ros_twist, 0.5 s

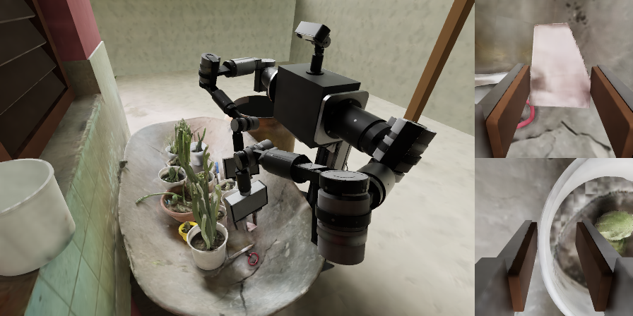R 357 145 109, 5 47 -88, 100 -9 1, 22. L 393 299 108, -13 3 -99, -97 -21 12, 34. Camera 630 815 791, -28 -78 -56, -94 34 0

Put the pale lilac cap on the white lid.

right_twist: {linear: {x: 0.000, y: -0.019, z: 0.032}, angular: {x: 0.00, y: 0.00, z: 0.00}}
right_gripper: {position: 0.021}
left_twist: {linear: {x: 0.000, y: 0.000, z: 0.000}, angular: {x: 0.00, y: 0.00, z: 0.00}}
left_gripper: {position: 0.031}
